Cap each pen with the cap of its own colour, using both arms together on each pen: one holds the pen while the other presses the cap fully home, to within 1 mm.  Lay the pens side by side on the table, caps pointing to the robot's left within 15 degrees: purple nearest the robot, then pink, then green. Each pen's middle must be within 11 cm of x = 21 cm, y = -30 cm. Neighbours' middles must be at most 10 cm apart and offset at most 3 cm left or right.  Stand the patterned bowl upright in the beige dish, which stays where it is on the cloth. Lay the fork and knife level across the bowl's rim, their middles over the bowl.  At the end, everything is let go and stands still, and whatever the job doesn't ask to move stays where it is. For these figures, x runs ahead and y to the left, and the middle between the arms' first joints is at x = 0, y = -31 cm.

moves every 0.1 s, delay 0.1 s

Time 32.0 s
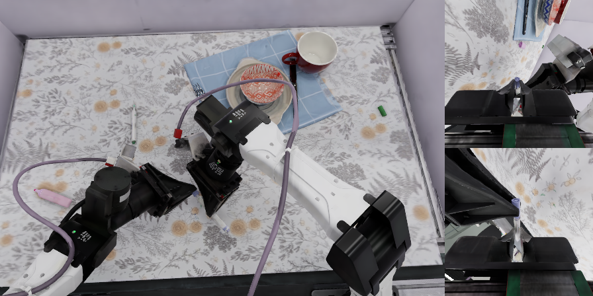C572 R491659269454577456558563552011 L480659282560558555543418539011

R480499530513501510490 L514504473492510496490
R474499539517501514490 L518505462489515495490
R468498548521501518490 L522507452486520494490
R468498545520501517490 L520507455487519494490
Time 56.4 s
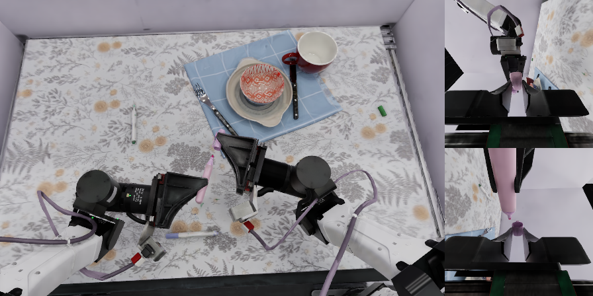C572 R495638303404500529500400501022 L490641279599503490497600497023

L503488500503503498490
L502492499
L501497499
hold
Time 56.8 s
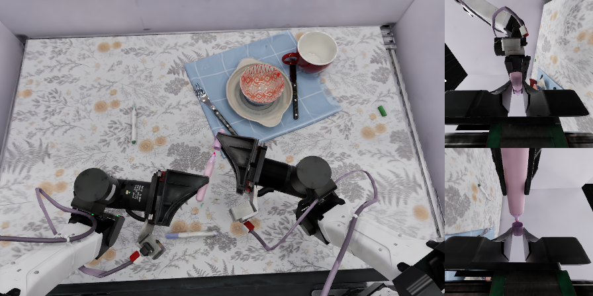C572 R495638303404500529500400501022 L490638280599501488499600500023

hold
hold
hold
hold
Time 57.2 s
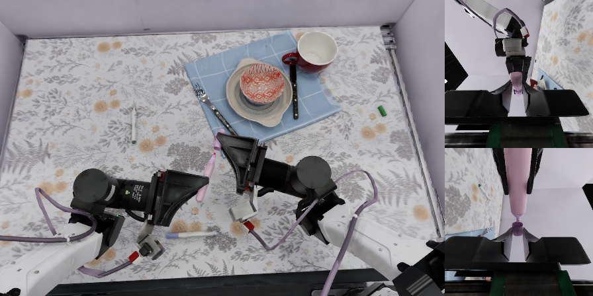C572 R495638303404500529500400501022 L490638279599501487499600500023

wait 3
R499499498
R499499496
R499499496
R499500497
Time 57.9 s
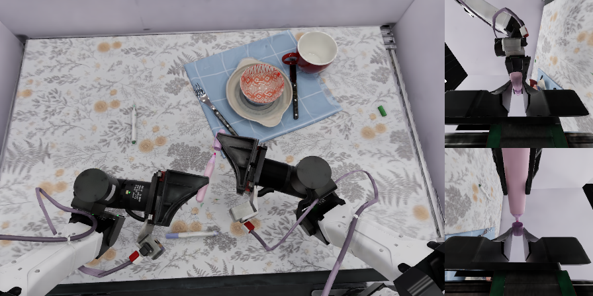C572 R495638303404500529500400501022 L490638280599501487499600500023

hold
hold
hold
hold
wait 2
